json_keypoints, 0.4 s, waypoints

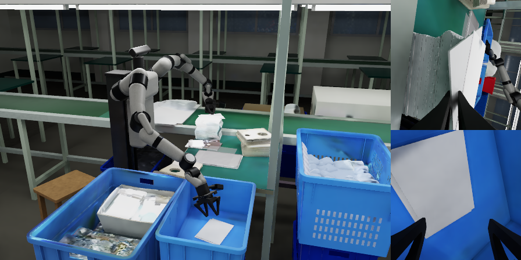R 536 -425 -48, 45 -22 -87, 79 -36 50, 67. L 278 429 128, 43 -80 -42, 19 -38 91, 8. Camera 898 -1663 812, -31 89 -34, 94 33 0
{"right": {"points": [481.8, -398.3, 55.7, 501.4, -409.0, -70.0, 570.1, -440.5, -26.2]}, "left": {"points": [225.9, 524.5, 179.0, 280.8, 423.8, 140.9, 275.5, 434.1, 116.0]}}

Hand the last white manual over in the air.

{"right": {"points": [477.4, -394.3, 51.3, 484.8, -398.2, -80.4, 572.6, -439.0, -28.4]}, "left": {"points": [225.9, 524.0, 188.3, 279.9, 424.8, 146.6, 276.0, 432.3, 128.5]}}
